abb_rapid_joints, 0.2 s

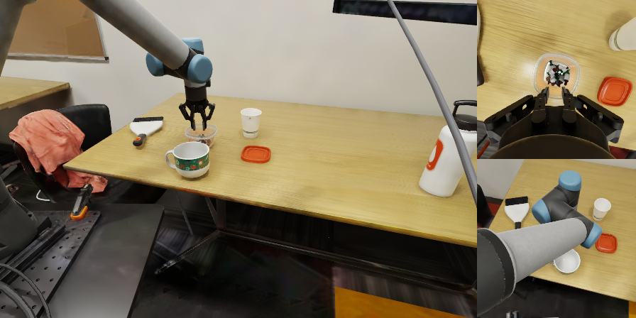R joints -222 -56 96 -131 -90 -43, 565 -327 105, 0 -1 -100, 2 -100 1, 30. Camera -357 -517 518, 85 4 -52, 4 -100 0
MoveAbsJ [-221.9,-55.7,96.4,-130.9,-90.0,-43.1], vmax, fine, tool0;
g_MoveTo 29.8;

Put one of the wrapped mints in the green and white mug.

MoveAbsJ [-222.1,-54.4,94.6,-128.7,-88.8,-36.3], vmax, fine, tool0;
g_MoveTo 30.0;
